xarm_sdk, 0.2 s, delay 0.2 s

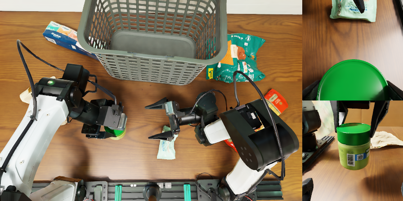R 219 7 114, -13 99 -6, 99 13 -1, 96. L 201 118 150, -13 -57 -81, -98 20 2, 65. Camera 61 29 788, 33 -4 -94, -2 -100 3
right.set_servo_cartesian([218.8, 7.1, 114.4, -166.2, -86.5, 83.4])
right.set_gripper_position(754)
left.set_servo_cartesian([201.1, 118.4, 149.7, 178.6, -36.1, -100.6])
left.set_gripper_position(511)

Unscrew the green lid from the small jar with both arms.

right.set_servo_cartesian([206.7, 61.9, 104.5, -167.9, -86.7, 94.1])
right.set_gripper_position(750)
left.set_servo_cartesian([183.3, 132.0, 148.4, 178.2, -38.8, -111.8])
left.set_gripper_position(186)
